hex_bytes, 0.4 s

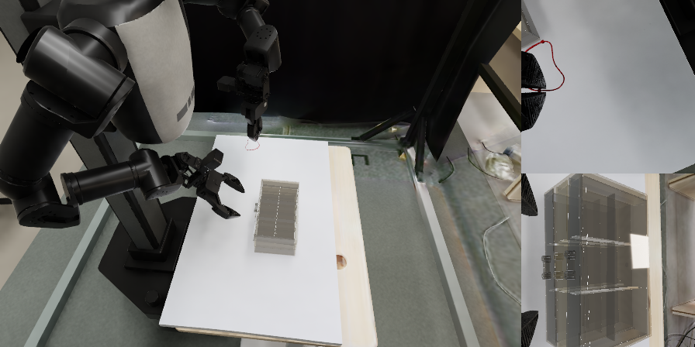R -56 815 590, 74 67 -7, -10 1 -99, 91. L -20 734 823, 0 100 -1, 51 1 86, 2. Camera 908, 0 75 67, 100 0 0

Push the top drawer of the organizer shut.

87482E89B8157F67D75287A474482F800800800FFF
